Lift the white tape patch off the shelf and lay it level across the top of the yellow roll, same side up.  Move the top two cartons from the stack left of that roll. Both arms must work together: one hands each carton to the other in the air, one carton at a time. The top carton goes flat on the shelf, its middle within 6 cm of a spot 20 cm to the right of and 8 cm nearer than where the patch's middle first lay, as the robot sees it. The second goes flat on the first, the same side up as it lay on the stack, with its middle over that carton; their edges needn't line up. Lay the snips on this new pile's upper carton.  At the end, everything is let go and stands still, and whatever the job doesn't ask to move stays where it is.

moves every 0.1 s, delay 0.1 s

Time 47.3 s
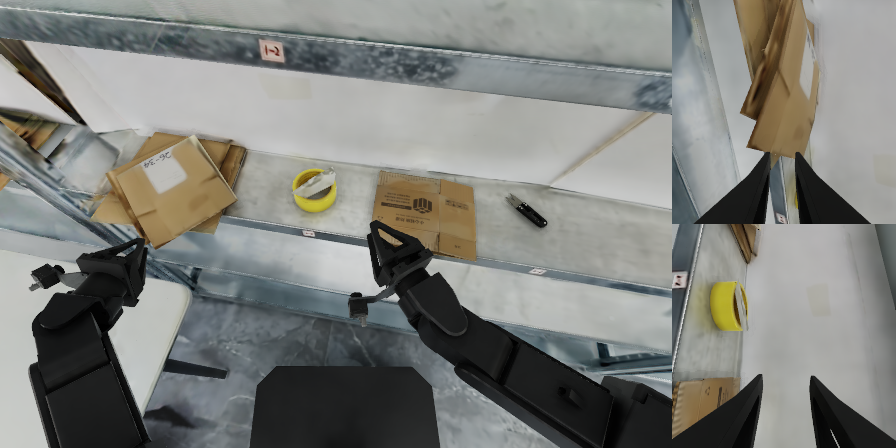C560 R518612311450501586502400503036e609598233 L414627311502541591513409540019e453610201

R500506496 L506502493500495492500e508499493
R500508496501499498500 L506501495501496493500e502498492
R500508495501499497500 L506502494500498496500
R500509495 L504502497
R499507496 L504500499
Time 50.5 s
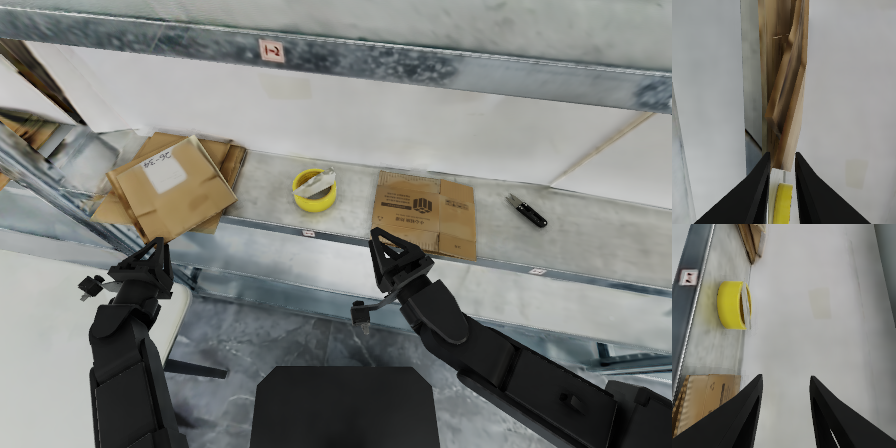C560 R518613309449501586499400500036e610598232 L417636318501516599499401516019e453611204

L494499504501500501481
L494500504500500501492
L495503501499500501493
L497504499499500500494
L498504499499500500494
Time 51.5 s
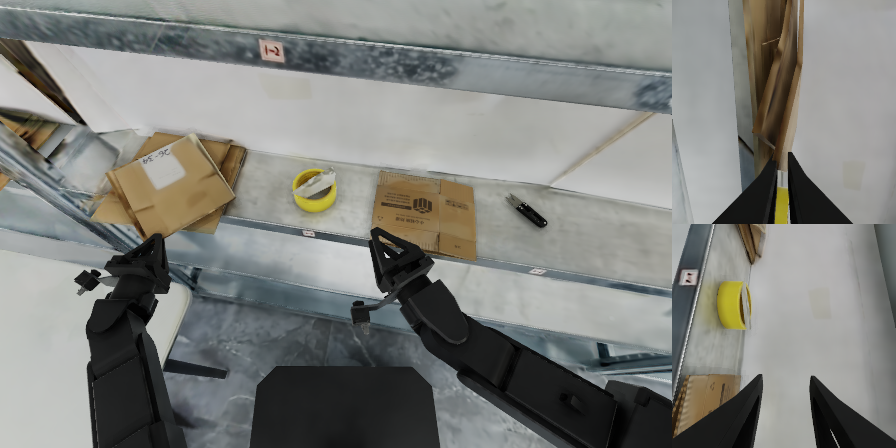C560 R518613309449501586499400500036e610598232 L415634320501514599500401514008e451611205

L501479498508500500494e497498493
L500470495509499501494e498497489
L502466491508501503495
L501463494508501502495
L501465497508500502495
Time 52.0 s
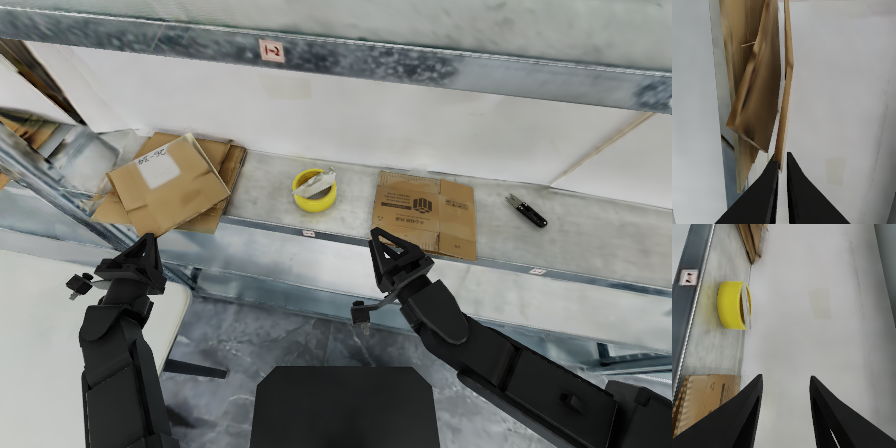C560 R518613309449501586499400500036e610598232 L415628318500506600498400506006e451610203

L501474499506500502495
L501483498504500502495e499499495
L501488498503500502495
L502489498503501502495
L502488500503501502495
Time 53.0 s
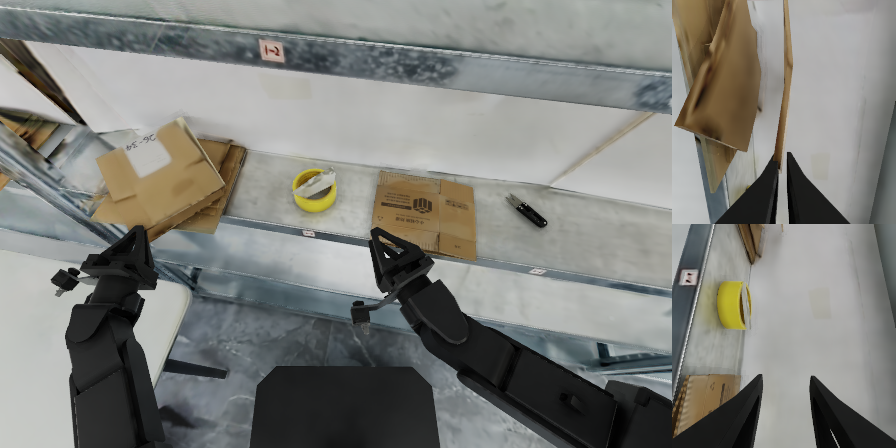C560 R518613309449501586499400500036e610598232 L415621317500500600500400500006e451609201

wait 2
L507499499
R500500501 L514498497
R499500501 L528498495500498500495
R499500502 L538499493
R499500502 L538500495500499497495e517496485
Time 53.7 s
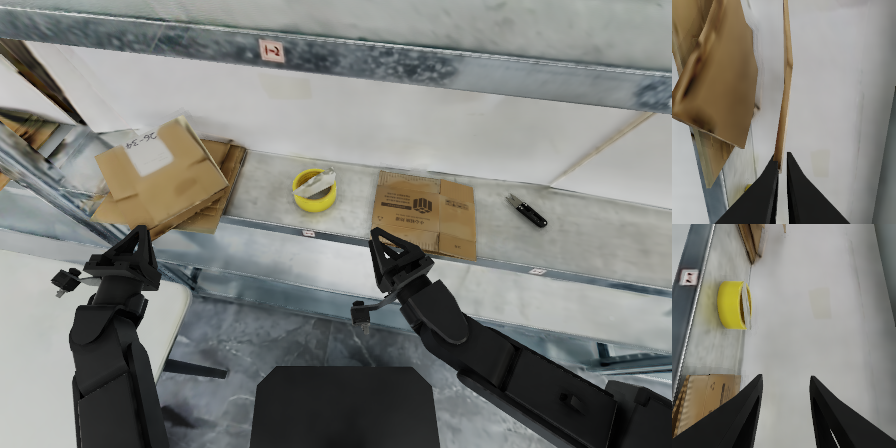C560 R518614309449501586499400500036e610598232 L420619316499500600502400500006e453609199

R499499502 L534498495e509495484
R498499503 L535496494500500500495
R498498503 L533494494
R498499503 L538495495501498498495e513495487
R498499503 L540496494501497498495e507494485
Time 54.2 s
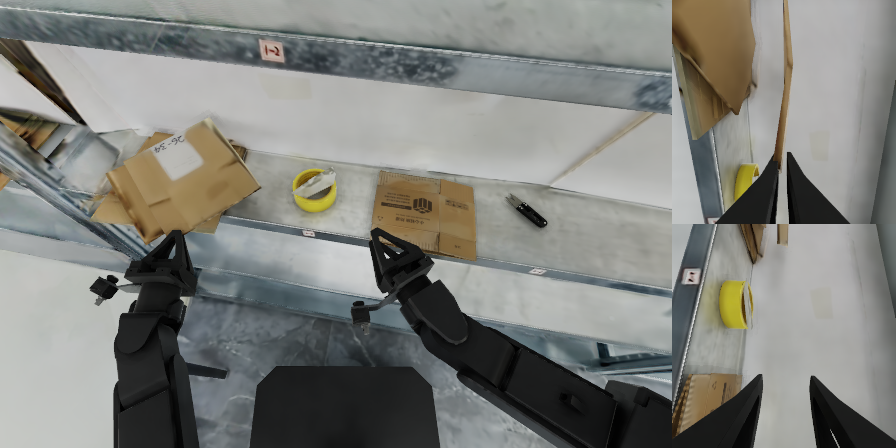C560 R519614310449501586499400501036e610598233 L437617313494500600500400500006e461607192

R498498503 L539498493
R497497504 L535497494500499500495
R497497503e497502503 L523497498e500497494
R497498503 L530497496500499497495e496497492
R497499502 L528498495
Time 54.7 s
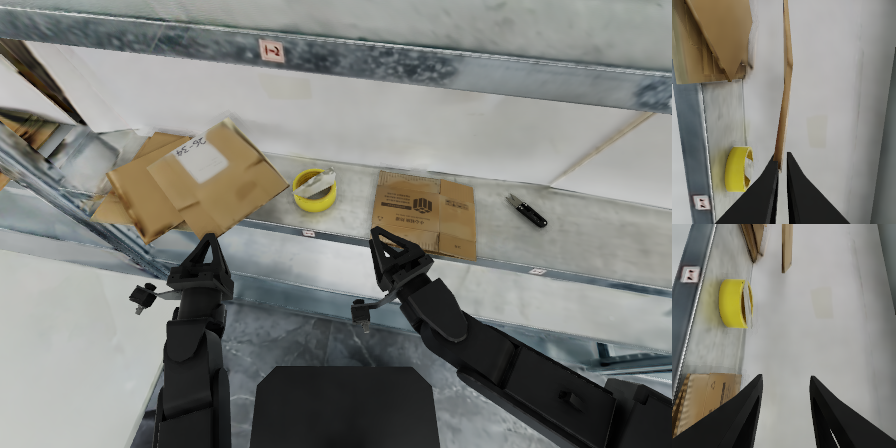C560 R519614310449501586498400501036e610598233 L451616311493500600499400500006e464605187

R497498503 L533496494500500500495
R496498503 L536496495500497499495e507497495
R496497503 L537496495500497497495e502498495
R495498503 L540496494
R495498504 L534496494
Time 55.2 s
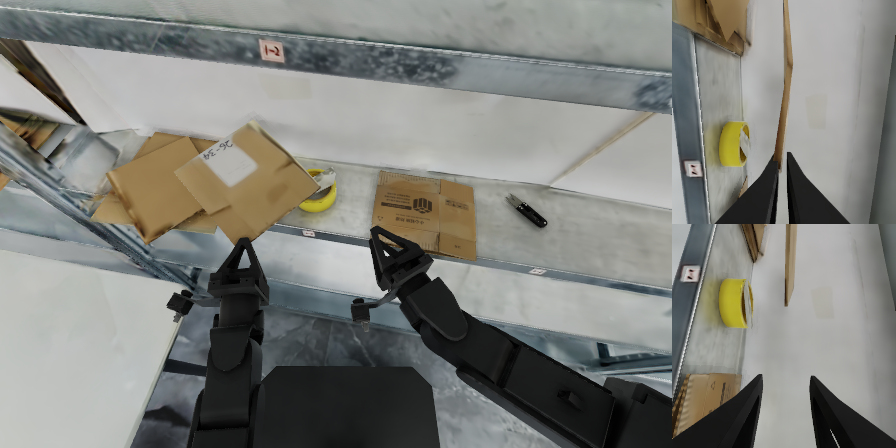C560 R519614311449502586498400501036e610598234 L468615308492500600500400500006e464603184

R495498505 L530497495500499500495e501500499
R492498510 L531497496e496501502
R493498508e492504506 L521498499e487503504
R491497511 L518500497
R494498507 L511501498
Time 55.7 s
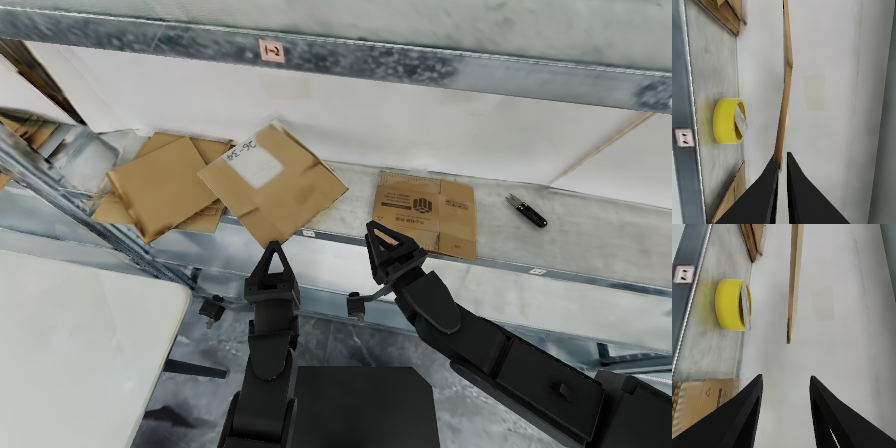C560 R517614313449502586498400500036e608599236 L479613305490499600500400499006e462603184

R491498514 L515502498e485503506
R489498517 L514503497499500499495e480505508
R489497517 L518502499500505500495
R491497513 L511502501
R493499511 L509501501e490504509
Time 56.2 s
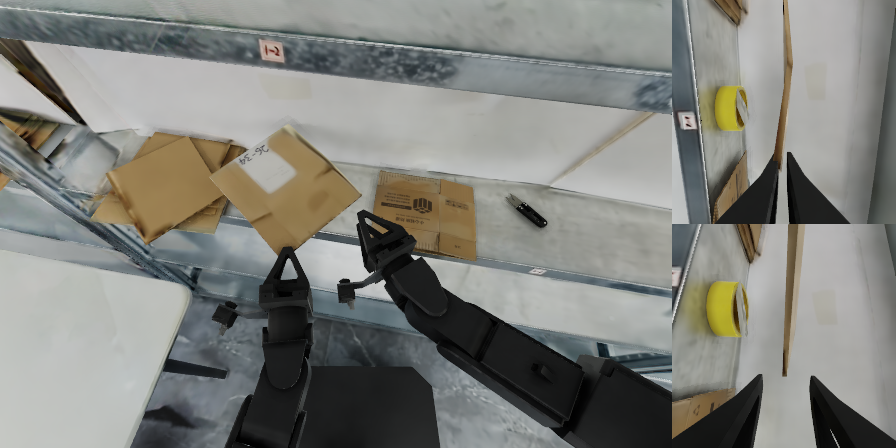C560 R513614319449501586498400500036e604600240 L484613303492500600500400500006e457604185

R493499511 L509501501e486505511
R493497510 L511501502500503501495
R494497509 L507501503
R494498509 L507501502
R494498509 L507501502e491504510
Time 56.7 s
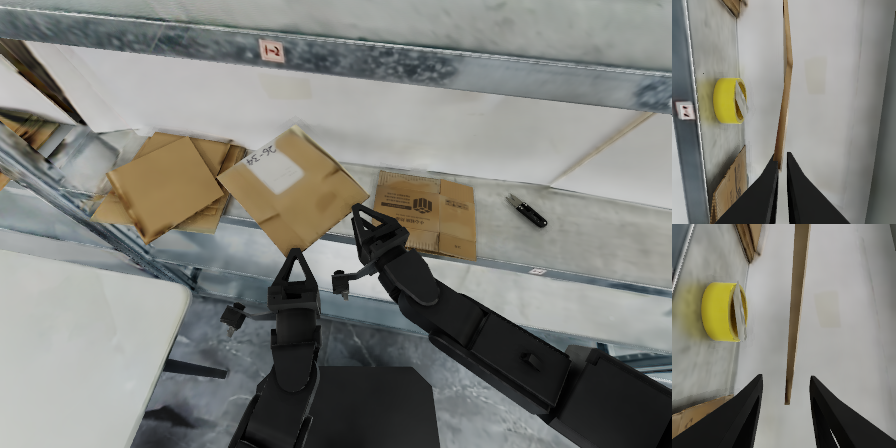C560 R511614322449502586498400500036e602601242 L487613302493500600499400500006e453604187

R495498507 L507502502e489504511
R496498505 L506501503501503501495
R497498503 L501503503
R497497503500500502464 L501504503
R497497503500500502464 L501503503
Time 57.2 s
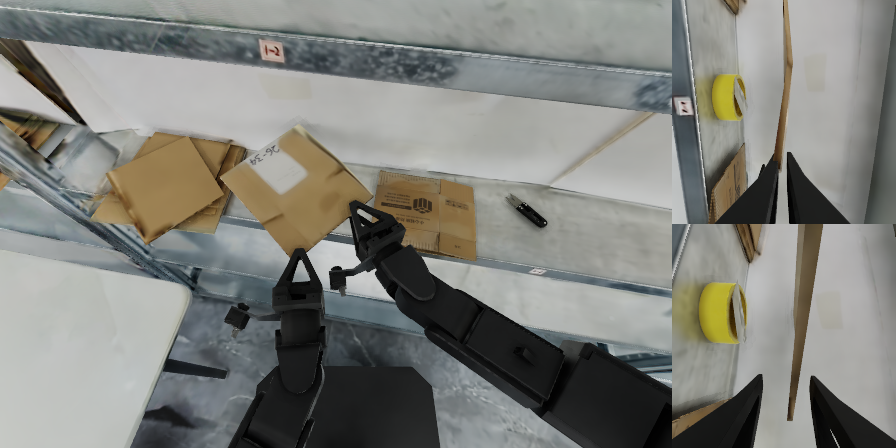C560 R510615323449502586498400500022e601602243 L489613302493500600499400500006e451605189

R498497503500501501479 L501502503
R499499502500501500495 L501499502
R499499501500500500495 L501499502
R499499500500500500495
hold
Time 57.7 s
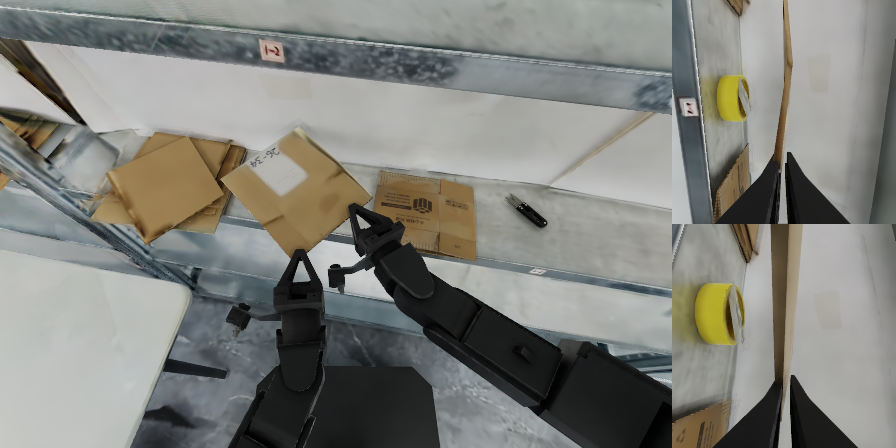C560 R510614324449501586499400501006e600602244 L489614303492501600500400501006e451605189

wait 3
L500500500500500500521
L500500499500500500521
L500500499500500500517
Le492501504
L500501494e490499500
L500500490
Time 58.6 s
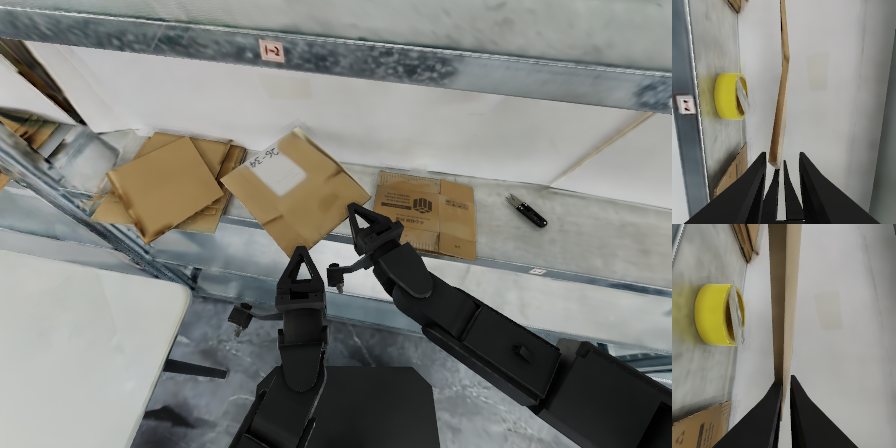C560 R509614324449502586499400501006e600602243 L490614302493500600500400500025e450605189

R507501498500501500495 L497501480
R514501496500502500495 L497502472
R526502491500504500495 L487508474496500501500
R539503487500506499495 L478508485494500501500
R535504489499505498495 L477503494497499501500
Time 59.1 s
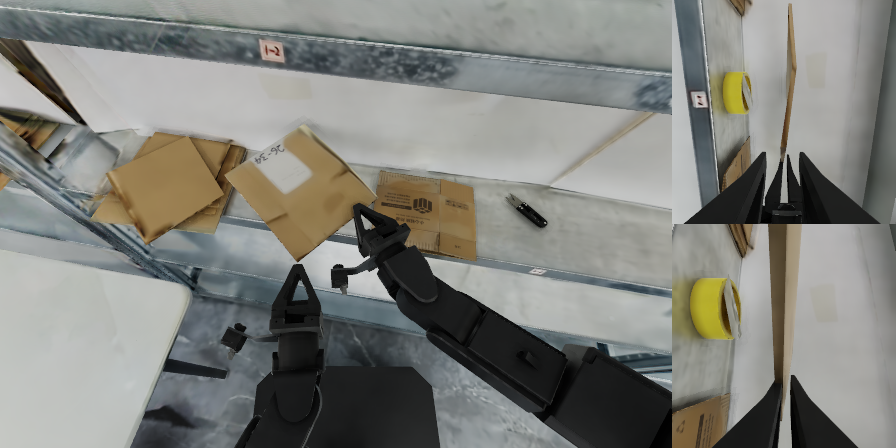C560 R516614322453500588500400500006e603601240 L487615294495504600499400504025e445602184

R534502489500504498495 L473501500498499501500
R535497489501505500495 L471506501496500500500
R543501486499506499495 L465506502496499502500
R532504489499504498495 L473504501497499502500
R530500490500504499495 L475504501497499501500
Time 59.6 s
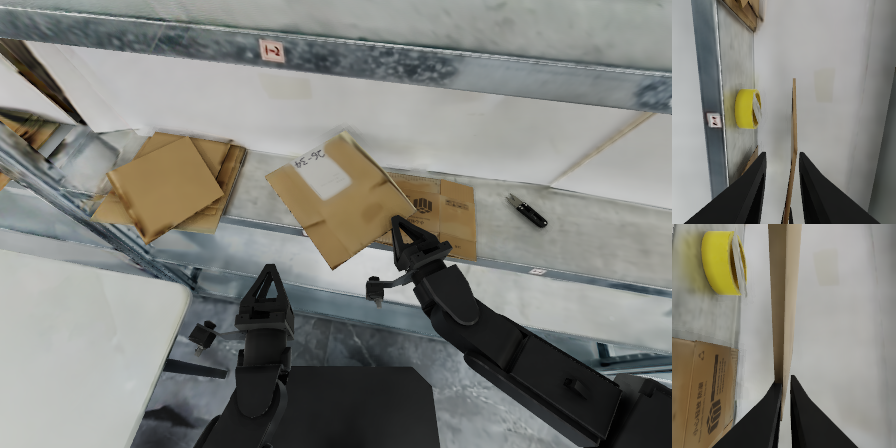C560 R531615317461501592499400501006e613596231 L476616296495507600500400507025e436600184

R533498489500505500495 L472505502496499500500
R542501486499506498495 L466506503496499502500
R532503490499504497495 L474503501497499502500
R530500490500504499495 L476503501497499502500
R534497489500505500495 L474504502496499500500
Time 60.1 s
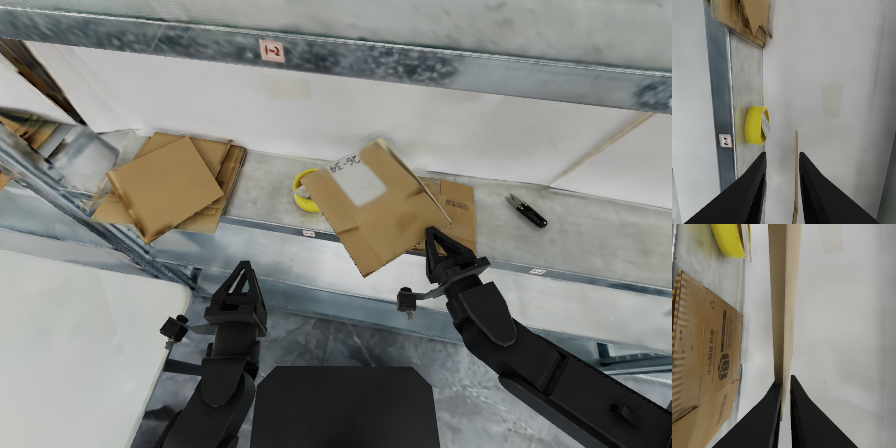C560 R544613313469499595501400499006e620590224 L466618298496513599498401513025e429597184

R542502486499506498495 L468505503496499502500
R531502490499504498495 L475502502498499502500e491494497
R529501491499504499495 L477502502498499501500e492495497
R534499489500505499495 L475504502497499500500
R542502486499506497495 L471505502496499502500
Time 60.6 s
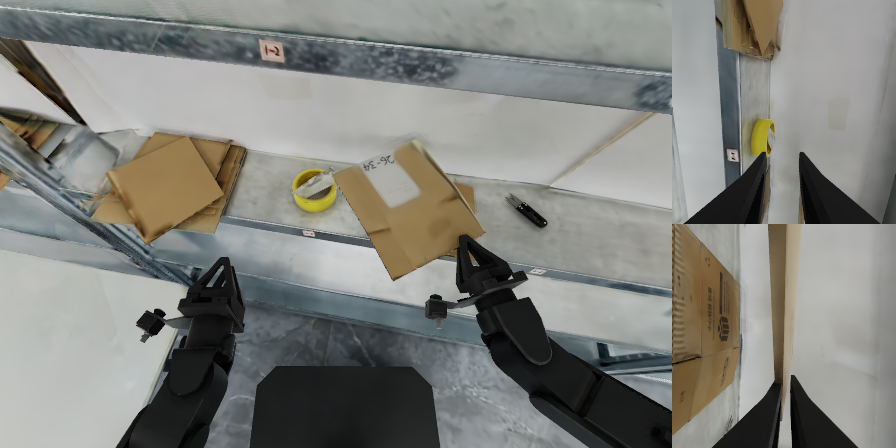C560 R559613307478499597501400500006e626584218 L456620300498518598498402518025e424595184

R531502490499504498495 L476504501497499502500
R529502491499504498495 L478503502498499501500
R535503490500506499495 L477505503497499501500
R543505487499506497495 L470506504496499502500
R533507491498504496495 L477504502497499502500
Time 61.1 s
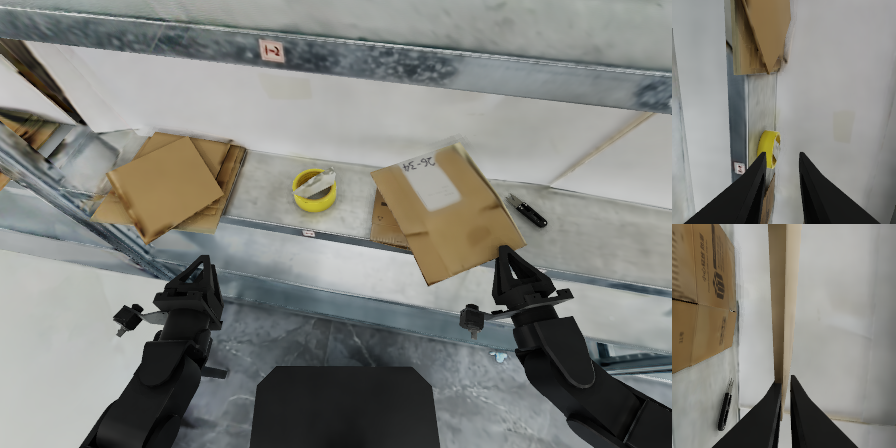C560 R574613302487499599502400499006e631577213 L447621301498523597498403523025e418592185

R532505492498504497495 L478505501497499502500
R536503491499506499495 L477508502496499501500
R543505488499507497495e510482487 L471508503496499502500
R532506491498505497495e507486490 L477506503497499502500e495497500
R532505491498505497495 L478506504498499502500e497499500
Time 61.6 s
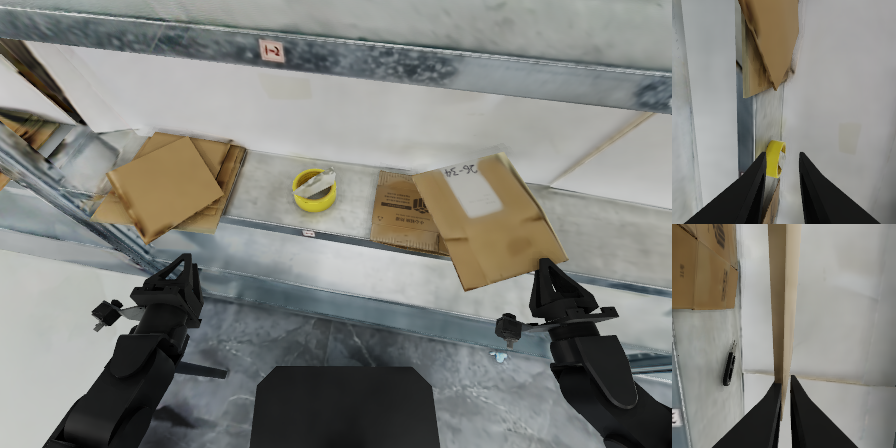C560 R588615297496500600501400500006e635570209 L439623302500527596500404527025e413590186

R536502490500505498495 L477506504498498501500
R544504488499506497495 L474508504496498501500
R532506492498505497495 L479506503497498501500
R531504492498504497495 L478504504498498502500e498500501
R536501491499505498495 L479506504
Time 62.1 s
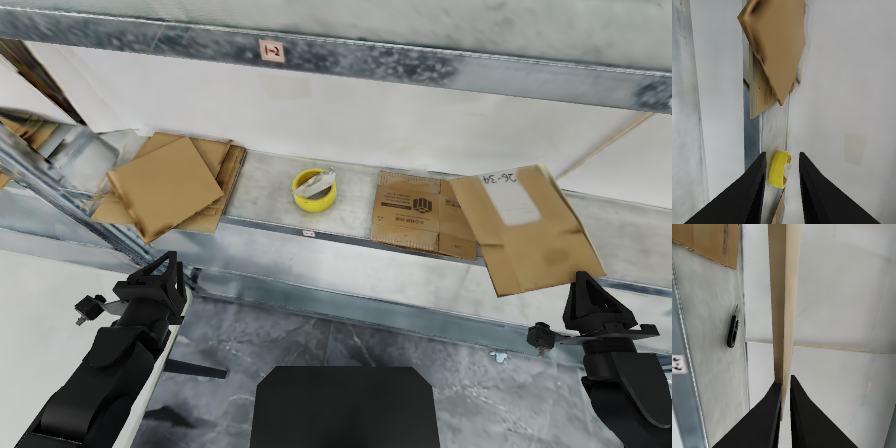C560 R601615293505499600503400499006e637566206 L432624304501530595500405530025e410588187

R543503488498506496495 L475507505497498501500
R531503492499504497495 L482507503497498500500
R531504494499504497495 L480505503498498502500e502502500
R536504493499505498495 L479505504498499501500e505504500
R543505491498506497495 L475506504498497501500
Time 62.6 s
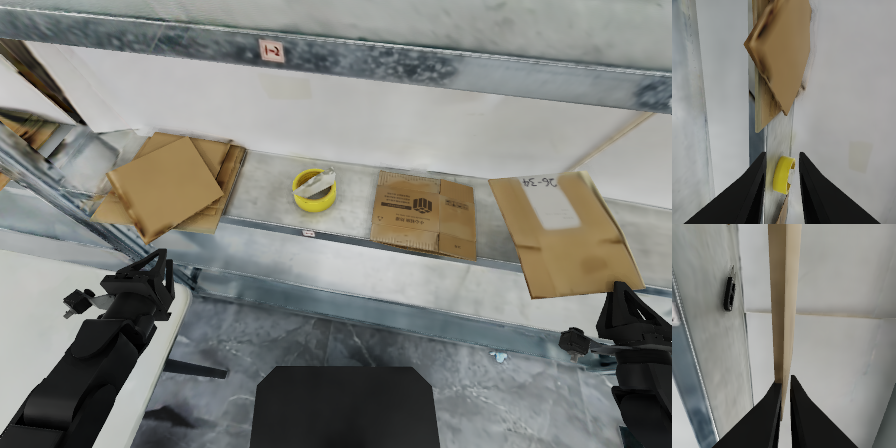C560 R615617289514499599502400499006e639562205 L426626306502533594501406533025e409588188

R531503494499504496495 L483506502498497500500
R531503496499503496495e503494499 L486508501497498500500
R536504497499504498495 L484506502498498500500e506505500
R544507495499506498495 L479505503498498500500e507506501
R530504496499503497495 L481503502499496501500
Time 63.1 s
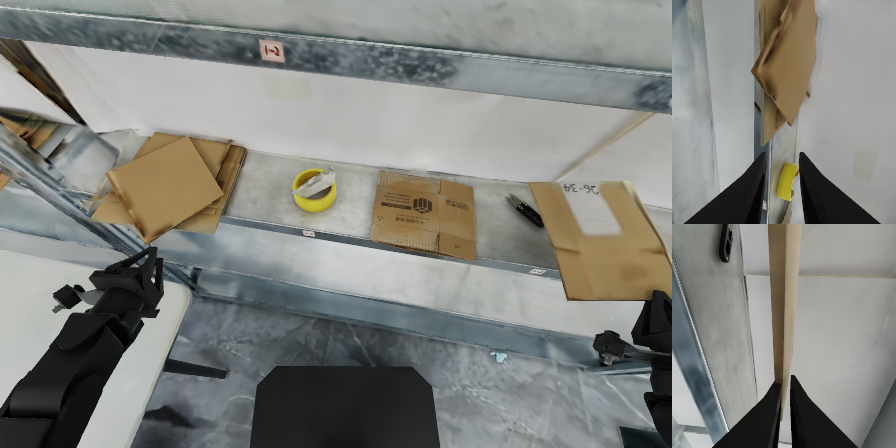C560 R630619286523500597502400499006e640560204 L420627308502536593501407536025e409589189

R531504498499503497495 L487507500498497500500
R536504500500504498495 L488508500498498499500
R543506501499505496495 L484508502498498500500e507506501
R530503502499503497495 L485505501498498500500e510507500
R529503501499502497495 L486504501499496500500
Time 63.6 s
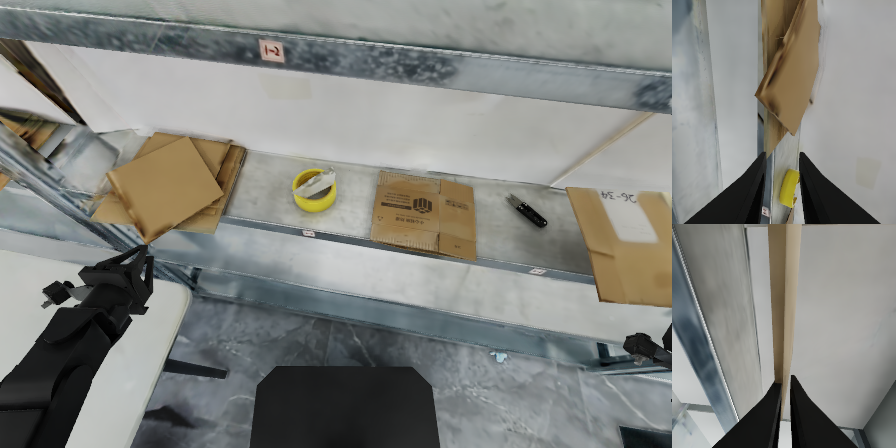C560 R647623284532501595501400500006e640561205 L415628310502538593502407538025e410590190

R535504501500503498495 L490506500498497499500
R544505501500505497495 L488507500498498500500
R530503501500504497495 L488504500
R527507500500504498495 L489504499e509506499
R530512500500504499495 L490503500e510507500
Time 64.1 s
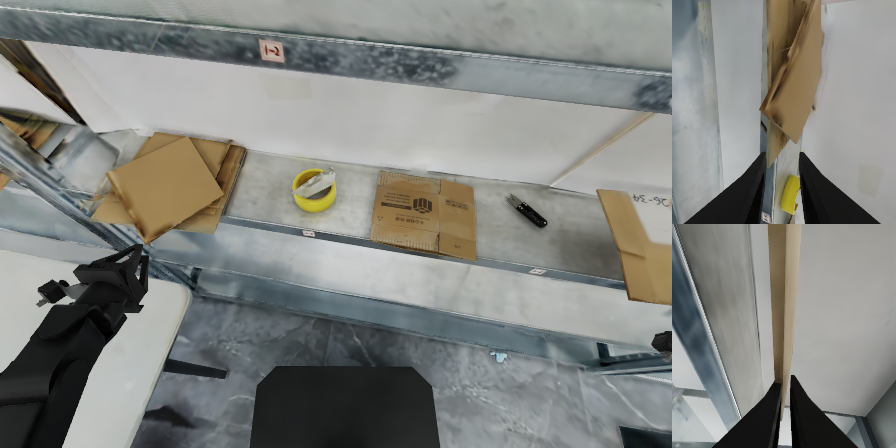C560 R660625284535500594500400500006e639563208 L413629310503539592502408539025e411591191

R534512499500506499495 L490502501500496500500
R534514500500506499495 L494506499498497499500
R534518502500505498495 L492507498498497499500
R525513501501505498495 L492504499
R522514498500505499495 L492504499
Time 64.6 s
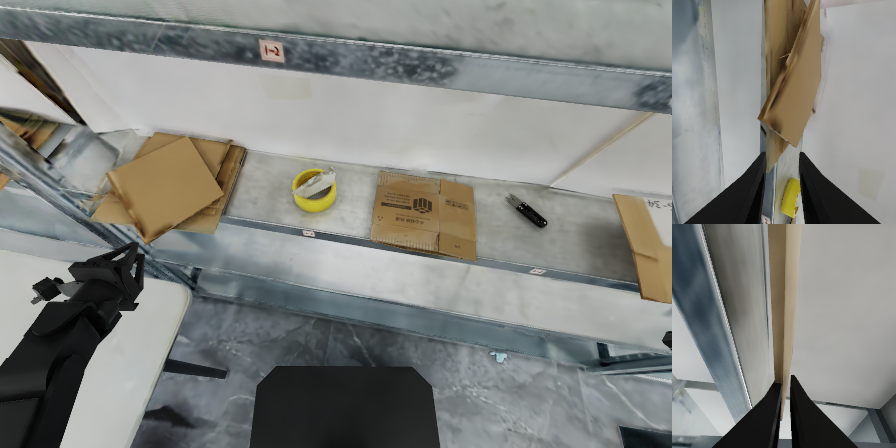C560 R674633285541500591500400500006e635571211 L411629311501540592501408540025e412592191

R521516499500504499495 L492504499
R520516500501505499495 L492504499e507505500
R514515499500504500495 L491504499e508505500
R511511497499503499495 L492503499
R508507498 L495505498498498500500
